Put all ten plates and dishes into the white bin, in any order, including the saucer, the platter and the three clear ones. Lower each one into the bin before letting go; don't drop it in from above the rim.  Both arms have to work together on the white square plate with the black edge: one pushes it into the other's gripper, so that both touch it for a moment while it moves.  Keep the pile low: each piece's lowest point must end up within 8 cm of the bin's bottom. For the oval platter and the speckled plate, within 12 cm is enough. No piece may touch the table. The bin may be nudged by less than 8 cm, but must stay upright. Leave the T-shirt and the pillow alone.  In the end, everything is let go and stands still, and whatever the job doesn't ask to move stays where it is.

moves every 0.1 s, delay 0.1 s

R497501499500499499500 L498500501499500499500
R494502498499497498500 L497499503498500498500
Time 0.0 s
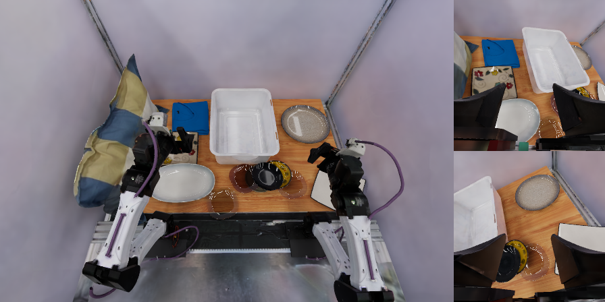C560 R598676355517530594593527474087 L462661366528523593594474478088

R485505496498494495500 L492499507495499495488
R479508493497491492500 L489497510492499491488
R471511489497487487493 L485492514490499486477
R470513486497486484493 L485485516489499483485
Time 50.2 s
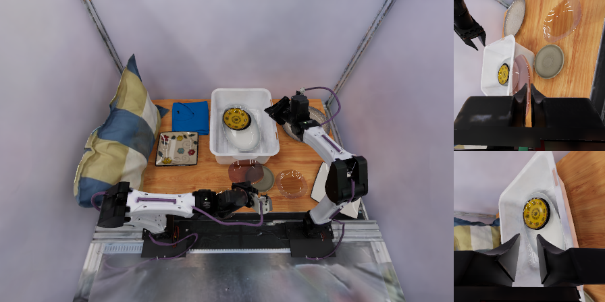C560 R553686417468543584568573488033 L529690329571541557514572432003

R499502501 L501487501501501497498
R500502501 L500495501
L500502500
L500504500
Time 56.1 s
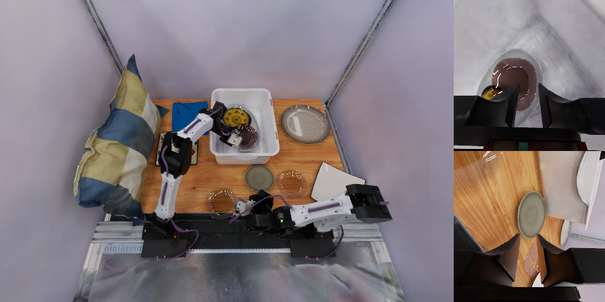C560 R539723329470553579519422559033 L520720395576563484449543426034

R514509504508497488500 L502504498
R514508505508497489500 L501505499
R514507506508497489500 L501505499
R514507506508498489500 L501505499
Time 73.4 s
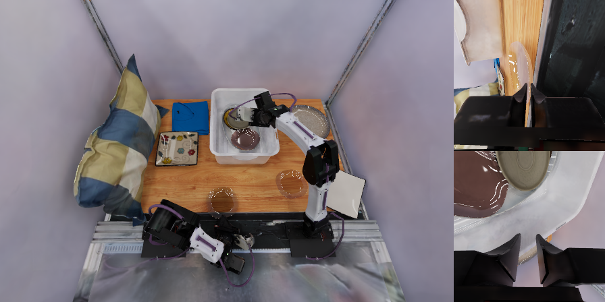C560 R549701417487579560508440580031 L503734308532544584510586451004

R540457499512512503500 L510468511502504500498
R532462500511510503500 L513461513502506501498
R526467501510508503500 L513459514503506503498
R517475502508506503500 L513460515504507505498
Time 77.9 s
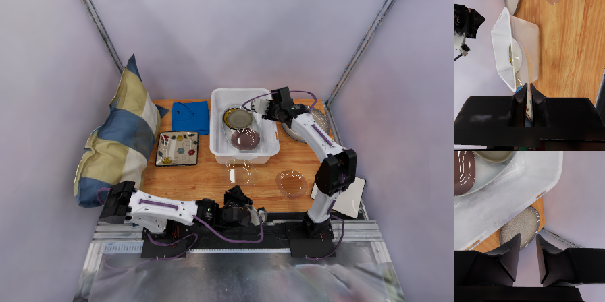C560 R563687417493570571520431570031 L518695326551547572497585447003

L508478522499506500498
L508475531498509500498
L509473535497511499498
L508477536497514498498
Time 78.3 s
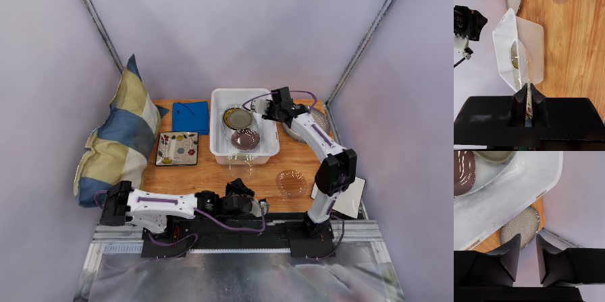C560 R563687417493570571520431570031 L519691334552549570495583445003

L508480536497516498498
R502502496 L508486536497517497498
R504504492501501501500 L509488536496518497498
R510508481502503501500 L510490536497519496498
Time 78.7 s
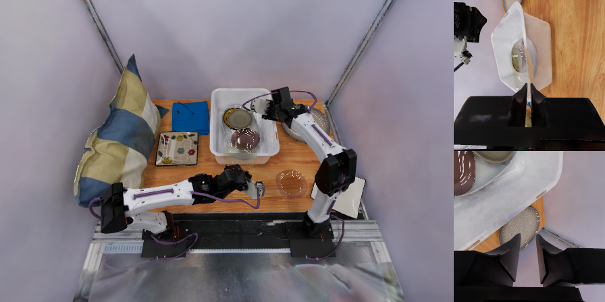C560 R563688416494570571520431570031 L517689349555555562488579440003

R516509471503505502500 L512492536497519495498
R519502465507507503500 L513499535497519496498
R520492465511509505500 L514503534496520497498
R519491466513510506500 L513503534497520497498
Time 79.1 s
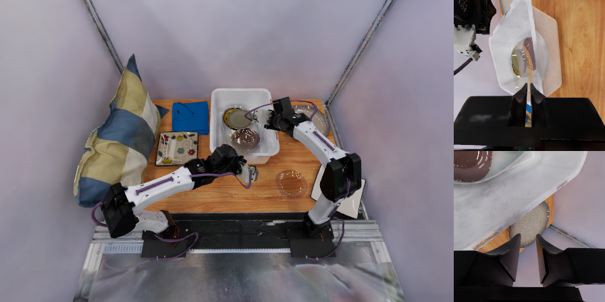C560 R567696407496573568520434572031 L515690361560558555483576437003

R518495466513510506500 L512502534498519496498
R516500466512510505500 L511505533498519497498
R515503465512510505500 L511508532498519497498
R511503465512510504500 L510510531497519497498
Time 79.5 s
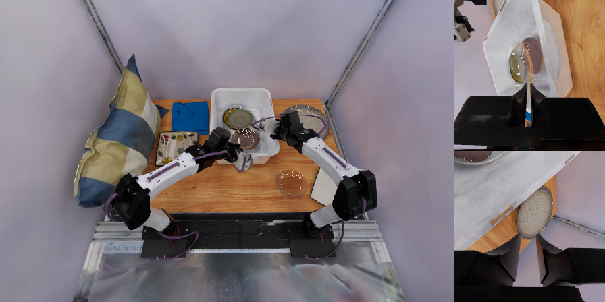C560 R574697395500569573527430566031 L515694374565562545476572435003

R508503464513510504500 L508513529497518498498
R506504463513510504500 L507516527497518499498
R506505463512511504500 L507519525496518500498
R505507462512512504500 L506524523496518500498
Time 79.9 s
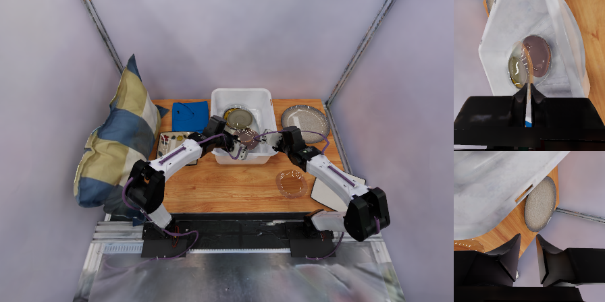C560 R576701381503563578532425559031 L515701388568564534467569436003

R503508463512512504500 L505527521495518500498
R500511462511513503500 L505531515494518501498
R499512462511514503500 L506533512494518501498
R497513463511515503500 L508531506492516502514
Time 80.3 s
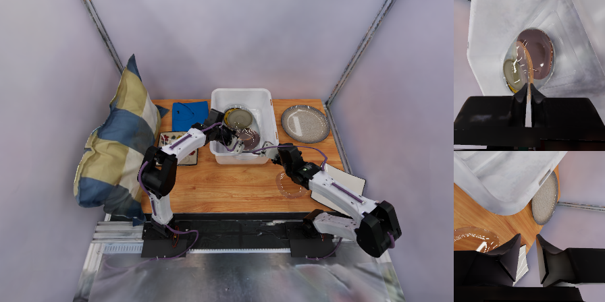C560 R574704370506558582535422552031 L514710396569568525458565437003

R497516462510517502500 L508528501489514502505
R496518463509518501500 L508523497486511504511
R496520463508520499500 L507520494483508505500
R497524464507522497500 L505520492481505507521
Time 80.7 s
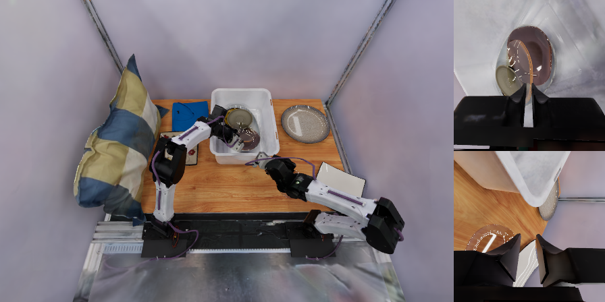C560 R568708360510552585540420544031 L517717402567573514449559438010

R496523466507523496500 L503523489480503509515
R492516471509525498500 L501522485481503508517
R490510476510524500500 L498520482484502507507
R498504483510520500500 L495515481487502506505
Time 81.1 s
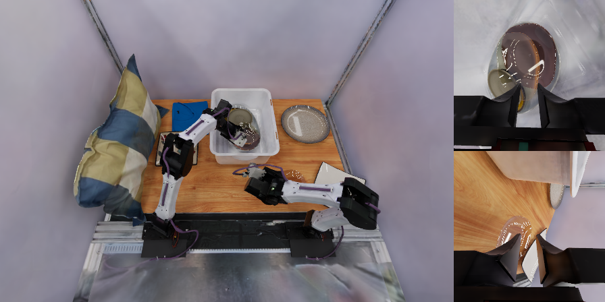C560 R561718350525552582542418539031 L518721405562578505444548432032

R504503485509519499500 L495506481490501504500
R506501488509518497500 L495498483493501502500
R501502490507516496500 L496495483494501501500
R503499493506511495500 L497496484495502501500
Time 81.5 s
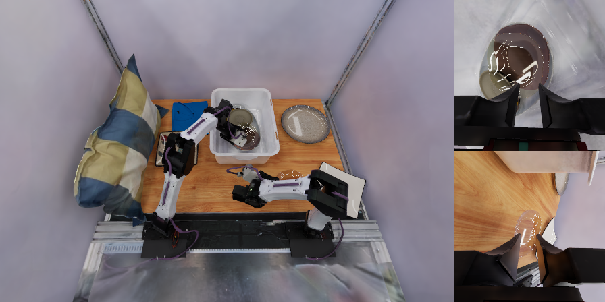C560 R557724345541549577549417527031 L517723403559581500443542430034

R507497494505510496500 L496491484495502500500
R508496494504510496500 L496488485496502500500
R506499495502510495500 L496484485497501499500
R507501494501509494500 L497482486497501499500
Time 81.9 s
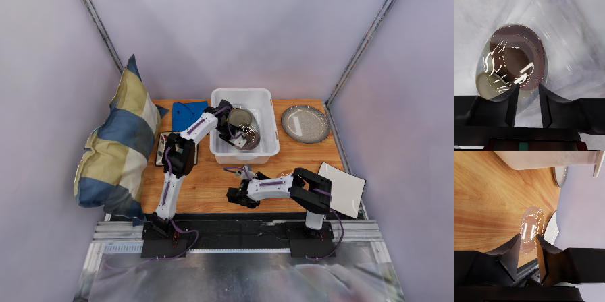C560 R555725344548546575551416519031 L516723401558581498442540429034

R510501494500510494500 L497482487
R511500494500511494500 L498482487
R512499495499510494500 L498482489
R513498496499509494500 L499482490
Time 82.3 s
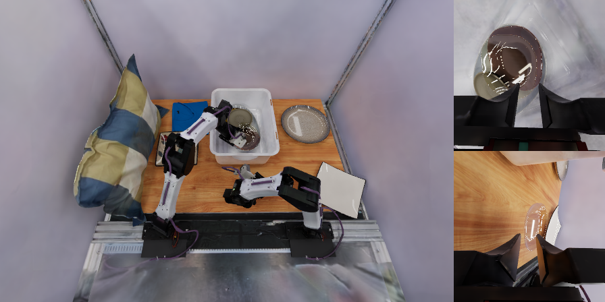C560 R555727344553546571552416515031 L516723401558582497442538428034

R514495496499507494500 L499482490
R512494497499505494500 L499482490
R511493497499503494500 L500483491
R511493497499502494500 L500487493
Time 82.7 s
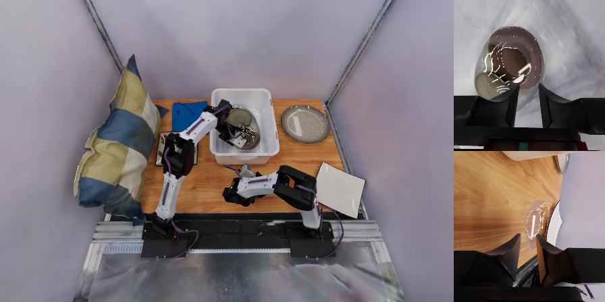C560 R555728343557546568553416513031 L516721400558582497442539429034

R511493497499502494500 L501496494
R510494498499501495500 L502504495
R508495498499501496500 L502507496
R505497499500500497500 L502507498
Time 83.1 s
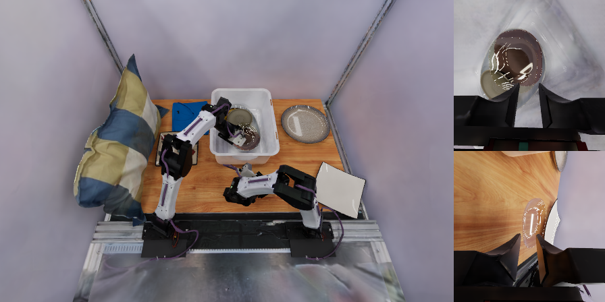C560 R557727343559545567550415512031 L515717399559581498442540429034

R503498499 L502507498
L501507499
L500507499
L500507499
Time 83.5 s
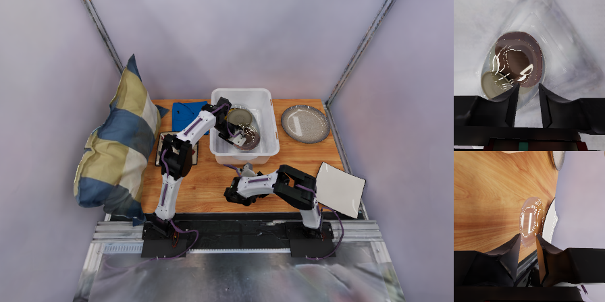C560 R558726343561544567549414512031 L516717399560580497442540429034

L500507499
L500508500
L500507500
R504511502 L498502499499497500500
R507521503 L496497498499495500500
R511524504500498500500 L490484498499488499500
R510523507 L486466500501482497500
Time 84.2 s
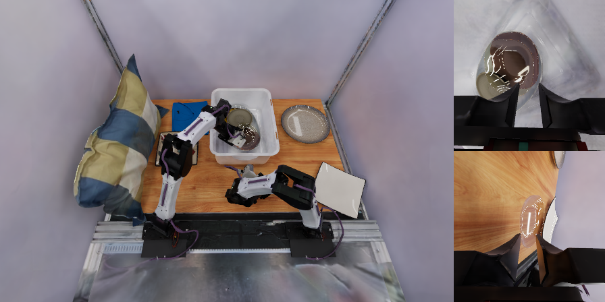C560 R560729342562543566547413513031 L515720397559581495443537427034

R511515510501498503500 L479450502503477495500
R511509512502498503500 L474437504506475493500
R509504512503497503500 L468436507508474493500
R506499511503497504500 L461443510508474493500
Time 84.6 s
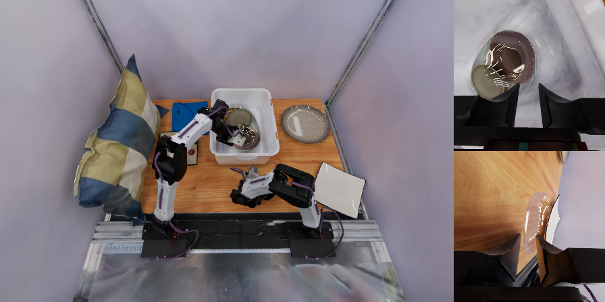C560 R567735343563543565545412515031 L512712393562579501455536418034

R499496510504497505468 L457452511507474494500
R495495510504497506468 L456457511507476494500
R493495509504498505479 L456458510507477494500
R494496508504498505500 L456458510508478494500
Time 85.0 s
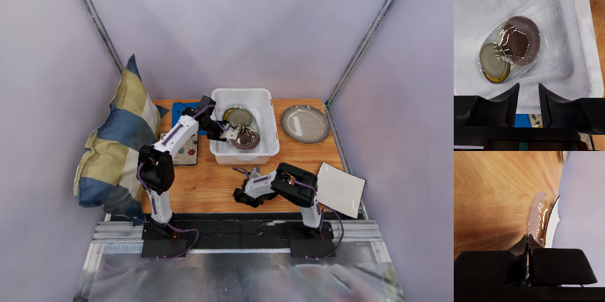C560 R569735343563543565544412515003 L501701392564575515475540412034

R494489507504498505500 L455457509509478494505
R494483506504498505500 L455458508509479494505
R495469505505497505498 L454459508509479495505
R497458503504496503498 L453461508510480495500
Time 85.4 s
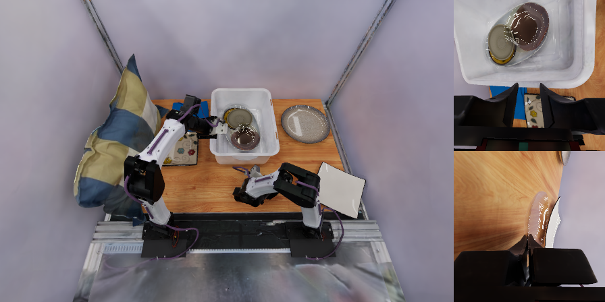C560 R568734344561544566548413514003 L489693392565571529493543410039

R498448502503495501498 L453462507510480495500
R497443503503494499498 L452464506510480495500
R494441506502493499498 L453463506510481495500
R491441507502492498498 L453463506510481495500
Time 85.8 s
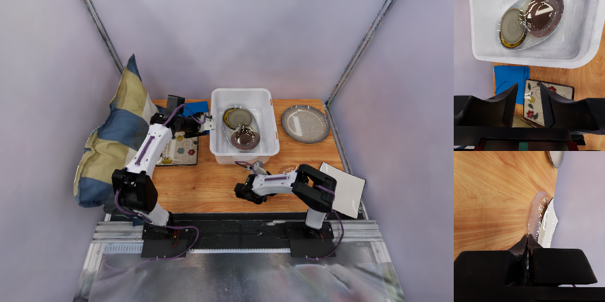C560 R567723344558546568553416512003 L476686392562566542510547412040

R490441510502491498498 L453463505510481495500
R489442511502491497498 L454464504510482495500
R487444515501490497498 L454464503511482495500
R485445517501490498498 L455464502511482495500
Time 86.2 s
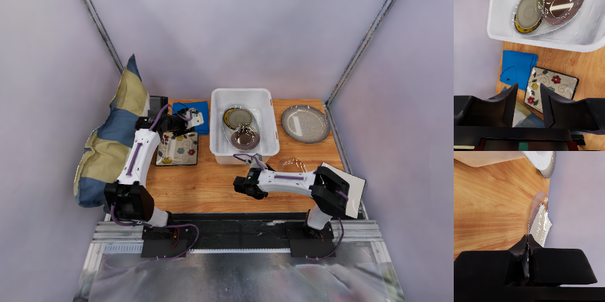C560 R563707347552546572554417514003 L461678392555561557528551419040

R483447521501489498498 L456464502511482495500
R481449523501489499498 L456462502511482495500
R484457522501490498498 L457463502511483495500
R488466519501492498498 L460465501511483496500
